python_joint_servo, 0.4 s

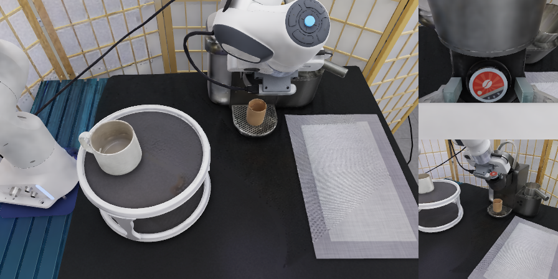R joints -2 10 4 -117 42 122 114, 579 118 277, 2 58 -82, 100 -4 0, 72. Camera 408 -444 785, 3 58 -81, 100 -5 0
arm.servo_j([-0.039, 0.178, 0.076, -2.043, 0.737, 2.132, 1.993])
arm.gripper.move(0.072)

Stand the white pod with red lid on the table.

arm.servo_j([-0.039, 0.179, 0.076, -2.043, 0.738, 2.133, 1.986])
arm.gripper.move(0.071)
